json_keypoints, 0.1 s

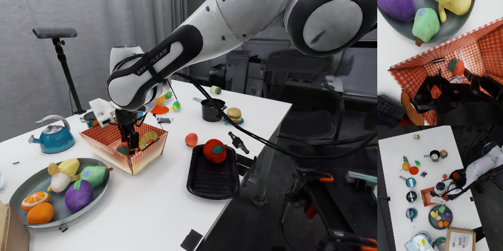R 782 -152 46, 15 0 -99, 65 -75 10, 71. Camera 487 398 459, 12 -86 -49, -99 -13 -2
{"arm": {"points": [764.3, -151.2, 164.4, 752.8, -117.3, 41.1, 811.9, -185.8, 50.3]}}

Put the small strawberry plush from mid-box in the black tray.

{"arm": {"points": [776.6, -153.3, 149.4, 769.1, -118.5, 26.2, 827.3, -187.3, 36.6]}}
